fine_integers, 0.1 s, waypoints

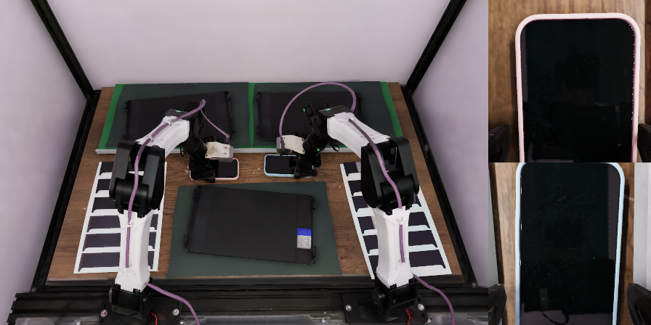R 422 -123 26, 3 36 -93, 100 -5 1, 87. L 420 136 15, -1 -36 -93, -100 2 1, 88. Camera -161 38 953, 54 0 -84, -2 -100 -1
42213,-12304,2590,-20736,-19863,-3955,8749,42048,13642,1458,19976,-20355,3628,8814

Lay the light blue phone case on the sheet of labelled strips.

42102,-12756,-343,-20789,-19850,-3542,8820,41813,13769,832,20173,-20357,3303,8820
